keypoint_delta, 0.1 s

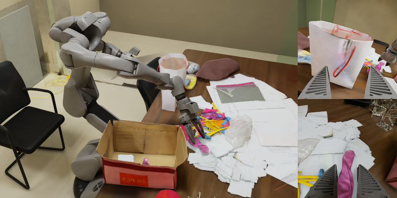R 273 1196 1359, 39 77 -51, -79 1 -61, 63. L 34 1050 1825, 88 36 -31, -20 -30 -93, 119. Camera 1265, 0 56 83, 100 0 0

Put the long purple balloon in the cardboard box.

R503505497503499502496499497
